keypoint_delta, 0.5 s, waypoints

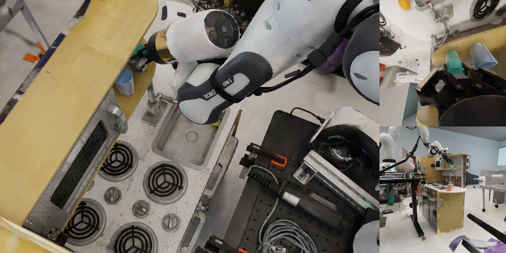R -128 740 572, -54 74 39, -61 -4 -79, 48. Camera 1045, 0 89 45, 100 0 0

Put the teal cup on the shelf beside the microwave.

R502498498509501513487499485
